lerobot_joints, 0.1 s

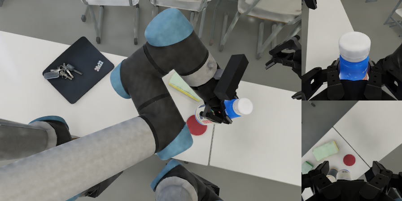R joints -208 -109 102 -84 -90 14, 380 -278 386, 2 0 -100, -67 -74 -1, 85. L joints -232 -94 120 -148 -129 43, 296 -184 330, -24 -72 -65, -95 30 3, 47. Camera 156 4 810, 24 4 -97, 22 -98 1
{"right_j1.pos": -208.1, "right_j2.pos": -108.6, "right_j3.pos": 101.7, "right_j4.pos": -84.2, "right_j5.pos": -89.6, "right_j6.pos": 14.1, "right_grip.pos": 100, "left_j1.pos": -231.8, "left_j2.pos": -94.3, "left_j3.pos": 119.8, "left_j4.pos": -147.7, "left_j5.pos": -129.3, "left_j6.pos": 42.9, "left_grip.pos": 55}

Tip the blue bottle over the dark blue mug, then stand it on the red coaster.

{"right_j1.pos": -208.1, "right_j2.pos": -108.6, "right_j3.pos": 101.7, "right_j4.pos": -84.2, "right_j5.pos": -89.6, "right_j6.pos": 14.1, "right_grip.pos": 100, "left_j1.pos": -228.3, "left_j2.pos": -90.2, "left_j3.pos": 123.5, "left_j4.pos": -162.2, "left_j5.pos": -139.4, "left_j6.pos": 43.4, "left_grip.pos": 8}
